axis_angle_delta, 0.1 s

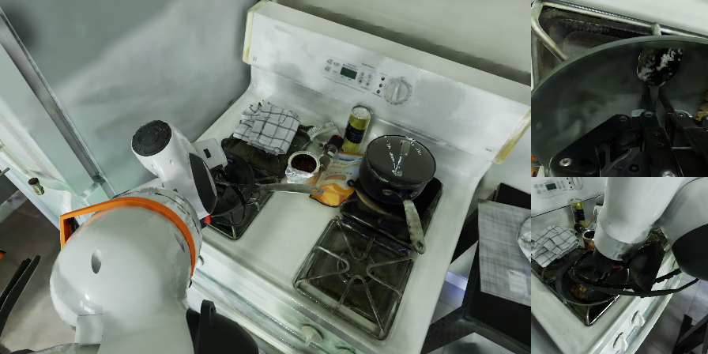R 510 346 59, 34 4 -94, -14 99 -1, 10. Camera 151 -12 797, 52 28 -81, 48 -88 1

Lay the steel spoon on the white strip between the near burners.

position: -0.1 0.1 0.1; rotation: 0.68 -0.11 0.72 0.1; gripper: 1.0
